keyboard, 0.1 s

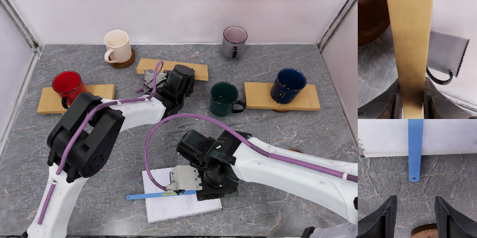R 121 662 167, 2 100 0, -11 0 99, 36. L 35 656 540, 9 44 90, 9 -90 43, 16. Camera 718, 0 87 49, 100 1 0

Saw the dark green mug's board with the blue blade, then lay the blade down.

L> f10 s1 k1 x16
